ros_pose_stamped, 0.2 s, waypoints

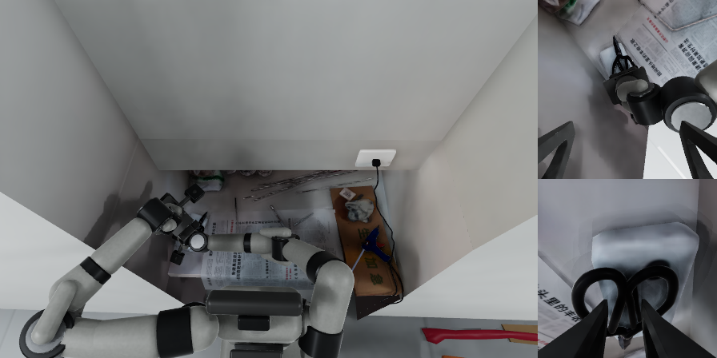R 326 297 44, 29 6 -95, 32 93 16, 28. L 277 253 344, 31 0 -95, -63 -75 -21, 89. Camera -90 -43 1241, 50 3 -87, 3 -100 -2
right_pose: {position: {x: 0.3255, y: 0.2965, z: 0.0438}, orientation: {x: 0.174, y: 0.973, z: 0.058, w: 0.139}}
right_gripper: {position: 0.0279}
left_pose: {position: {x: 0.2772, y: 0.2528, z: 0.3443}, orientation: {x: -0.923, y: 0.352, z: -0.147, w: 0.056}}
left_gripper: {position: 0.0891}

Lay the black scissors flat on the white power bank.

right_pose: {position: {x: 0.3237, y: 0.2975, z: 0.0440}, orientation: {x: 0.172, y: 0.974, z: 0.060, w: 0.139}}
right_gripper: {position: 0.0302}
